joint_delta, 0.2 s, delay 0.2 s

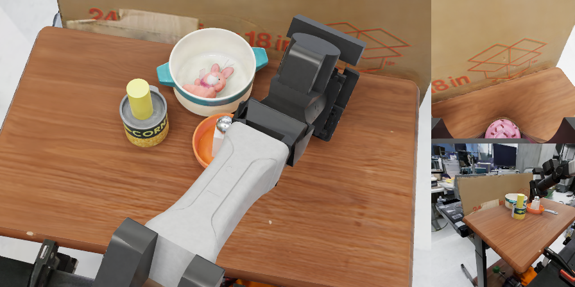R joints -13 147 122 -13 0 0, 637 -150 25, 77 -18 -61, -23 -97 0, 47. Camera 158 -144 798, 44 12 -89, 27 -96 0

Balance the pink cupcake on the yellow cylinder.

R501481493496501501493
